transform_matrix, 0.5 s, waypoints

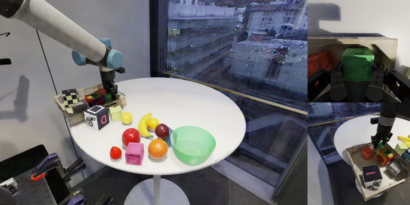R 573 260 50, 1 0 -100, -7 -100 0, 45. Camera 162 -475 452, 63 61 -48, 70 -72 0
matrix: 0.998 -0.068 0.008 0.573 -0.068 -0.998 0.002 0.260 0.008 -0.003 -1.000 0.050; gripper: 0.045

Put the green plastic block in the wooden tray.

matrix: 0.998 -0.067 0.001 0.572 -0.067 -0.998 0.001 0.261 0.001 -0.001 -1.000 0.045; gripper: 0.065
